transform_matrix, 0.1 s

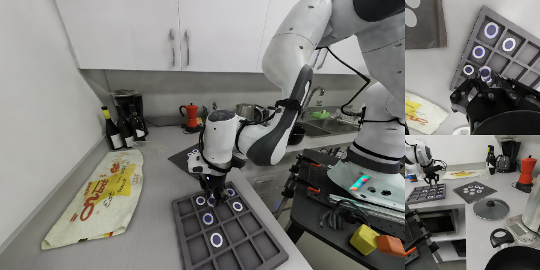R 437 370 60, 2 0 -100, -99 15 -2, 35. Camera 299 654 498, 49 -74 -46, -83 -56 2
matrix: -0.146 -0.989 0.017 0.437 -0.989 0.146 -0.003 0.370 0.001 -0.018 -1.000 0.060; gripper: 0.035

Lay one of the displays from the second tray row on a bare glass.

matrix: -0.301 -0.954 0.004 0.487 -0.954 0.301 -0.002 0.298 0.001 -0.004 -1.000 0.073; gripper: 0.000
